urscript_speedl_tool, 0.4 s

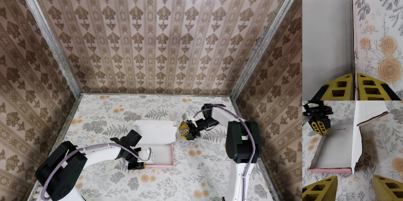R 166 749 449, -86 50 -11, -3 16 99, 46. L -39 829 303, 50 87 -6, -3 -5 -100, 1. Camera 856, 0 74 67, 100 0 0

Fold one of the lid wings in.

speedl(in_tool([-0.002, -0.003, 0.000, -0.01, 0.00, 0.01]), a=5) # right
rq_move(128) # right
speedl(in_tool([0.000, 0.000, 0.000, 0.00, 0.00, 0.00]), a=5) # left
rq_move(255) # left
